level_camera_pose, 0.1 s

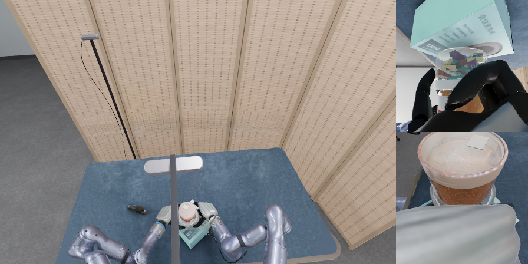R -43 1067 439, -78 62 -9, -11 0 99, 90, tips -16 73 139, -23 148 146, -31 82 98, -43 82 79, -60 84 69. L -104 1070 433, 78 62 8, -11 0 99, 89, tips 1 69 143, 8 142 155, 20 80 97, 33 81 78, 48 86 68. Camera 1221, -2 71 71, 100 2 0
R489767360422562491489500599090t500500500i500500500m500500500r500500500l500500500 L474768358578562508489500599089t500500500i500500500m500500500r500500500l500500500

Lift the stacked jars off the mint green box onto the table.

R489766360422562492490500599080 L474767359578561508489500599080i500501500
